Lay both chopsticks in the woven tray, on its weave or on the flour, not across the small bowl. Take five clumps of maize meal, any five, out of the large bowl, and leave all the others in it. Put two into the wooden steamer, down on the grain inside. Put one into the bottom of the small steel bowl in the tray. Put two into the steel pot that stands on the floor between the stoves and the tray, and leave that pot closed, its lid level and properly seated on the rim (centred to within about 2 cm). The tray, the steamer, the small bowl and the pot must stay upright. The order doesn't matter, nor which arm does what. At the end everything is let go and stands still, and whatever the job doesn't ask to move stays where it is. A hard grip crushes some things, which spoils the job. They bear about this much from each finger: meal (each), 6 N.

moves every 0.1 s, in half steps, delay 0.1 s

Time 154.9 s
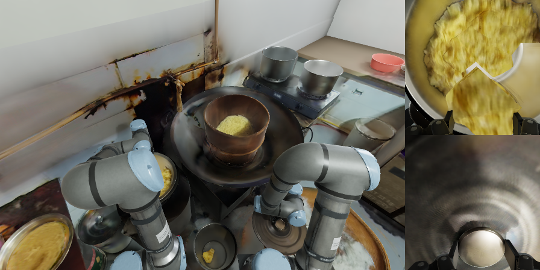C546 R602781344498598479600501492063 L417721410502600491484509598067

L534416473
L564442451502502500500
L588464433
L620488406504502500500
L644502386
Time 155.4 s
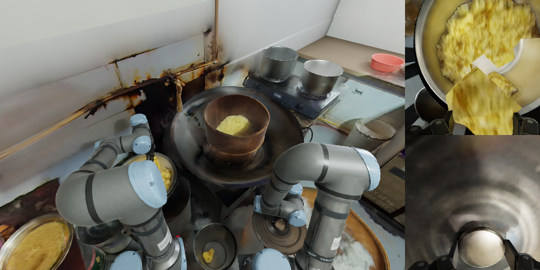C546 R602781344498598479600501492063 L427712403502600492485508598067

L659522373506502502500
L670538366506502502500
L670562366506504502500
L668582368506504501500
L661606375506502501500
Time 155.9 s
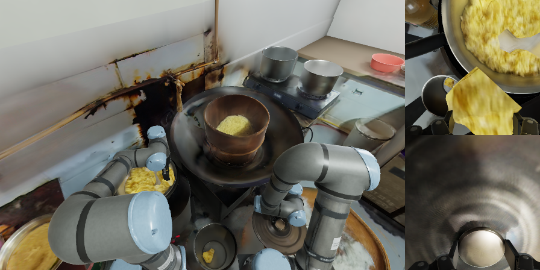C546 R602781344498598479600501492063 L450717386500600495486505599067

L655622381506502501500
L648638388506502501500
L642650392
L635660397506502502500
L631668401
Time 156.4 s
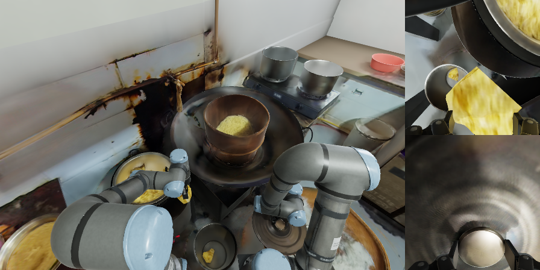C546 R602781344498598479600501492063 L474739368500600498487502599067

L626676408506502502500
L620680412
L615688419504502502500
L611692423504504502500
L606696429
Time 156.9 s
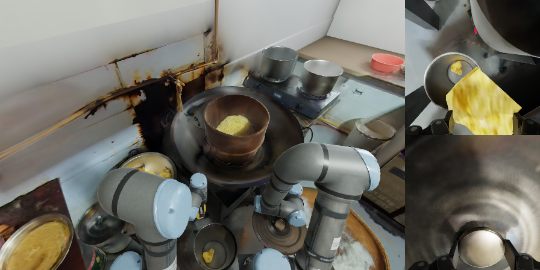C546 R602781344498598479600501492063 L491763357499600501487499599067

L604698431504504502500
L604700435506502502500
L602702434506502502500
L602702434506502502500
L602702434504504502500
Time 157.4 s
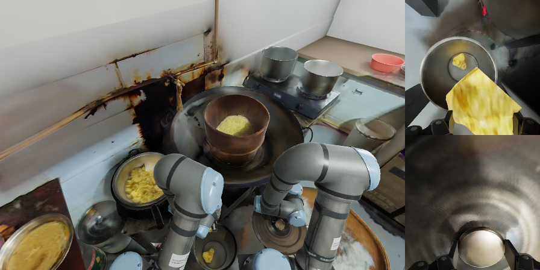C546 R602781344498598479600501492063 L509795347498600503489496599067

L596706438
L591710441504504502500
L576712450
L566714457
L549714468
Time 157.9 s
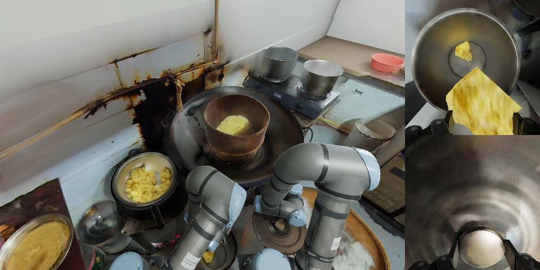C546 R602781344498598479600501492063 L521823340497600505491495599067

L536712475
L519712486
L507712493
L498710498
L492710501
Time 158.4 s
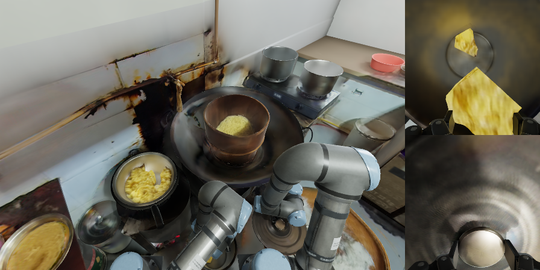C546 R602781344498598479600501492063 L526855338497600505491494599067

L490710505
L487710507
L487708507
L485706507
L486688505
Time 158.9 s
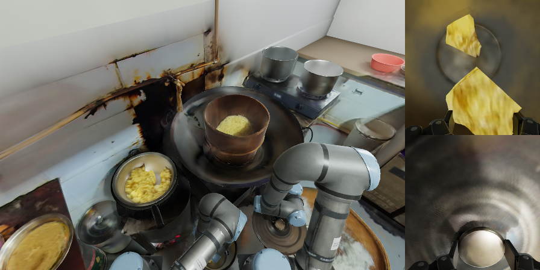C546 R602781344498598479600501492063 L525886340497600506491494599067

L488668505
L488634501
L490606501
L490582499
L492566499
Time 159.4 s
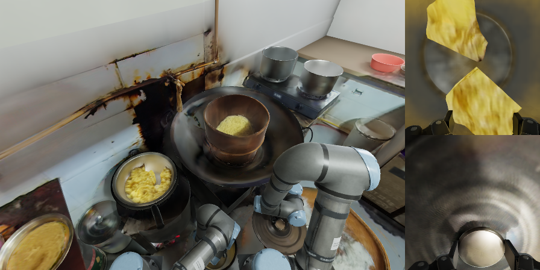C546 R602781344498598479600501492063 L524907341497600506491494599067

L494546498
L494530498
L494518496
L494510496
L494506496
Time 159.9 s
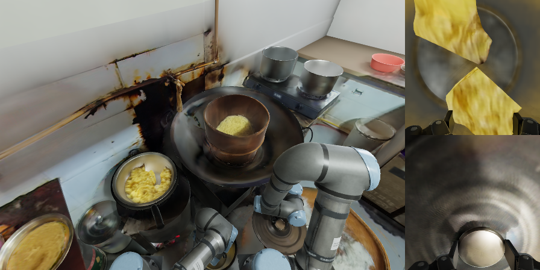C546 R602781344498598479600501492063 L524913341497600506491494599067

L496504496
L496504496
L496502498
hold
hold
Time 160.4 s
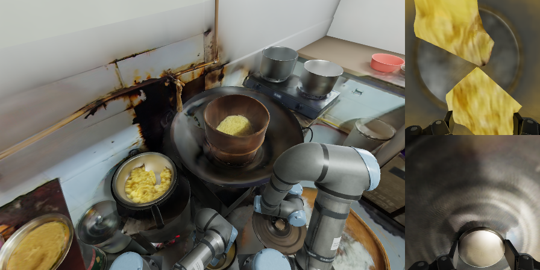C546 R602781344498598479600501492063 L523913340497600505491494599067

hold
hold
L500498500502500502511
L502498500502500502511
L502498500502500502511
L504498500500500500511
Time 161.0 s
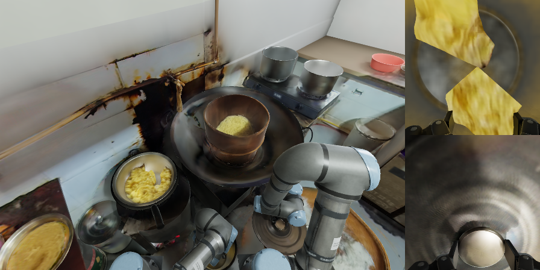C546 R602781344498598479600501492063 L523913340496600506491494599077

L504480500
L506462501
L506426499
L506394497
L507354493
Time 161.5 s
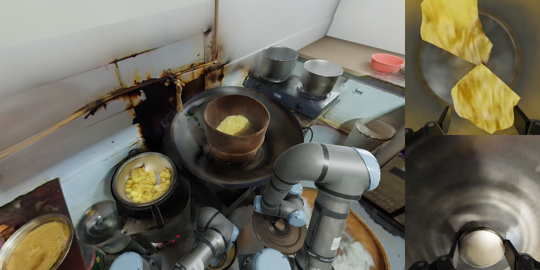C546 R602781344498598479600501492063 L523907340496600506491494599077

L509324491
L509302489
L509288487
L509280487
L507278487
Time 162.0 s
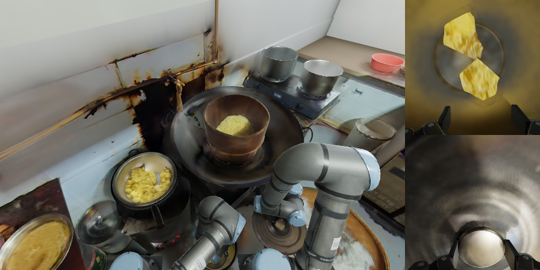C546 R602781344498598479600501492063 L525880339496600506491494599077

L501276490500502500500
L493276493500504500500
L478278500498508500500
L465280507498512500500
L446286518498516500500
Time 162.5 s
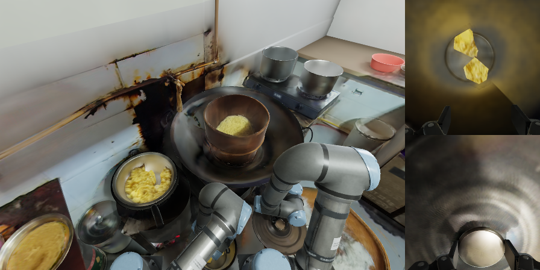C546 R602781344498598479600501492063 L524846338496600505493494600077

L432290526496520500500
L415298535496524498500
L404304540494526498500
R482500498 L396308545494528498500
R464500497502502500490 L390312547494530499500
